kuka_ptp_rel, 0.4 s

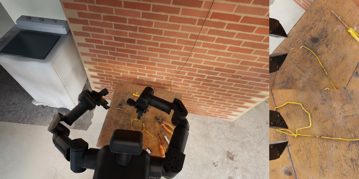R joints -86 -24 90 -88 -91 84 -6, 433 -76 89, 0 0 -100, 91 -40 0, 29. L joints -48 53 -45 -106 10 69 -61, 500 230 111, 19 -33 -93, -87 -50 0, 38. Camera -118 -45 1323, 56 3 -83, 9 -100 2

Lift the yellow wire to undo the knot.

R: PTP_REL {A1 -1.01, A2 2.36, A3 3.89, A4 -1.73, A5 9.87, A6 -2.98, A7 10.61}
R: GRIP(28.2)
L: PTP_REL {A1 -7.60, A2 -7.27, A3 -10.23, A4 5.26, A5 -5.73, A6 8.30, A7 -2.02}
L: GRIP(36.7)
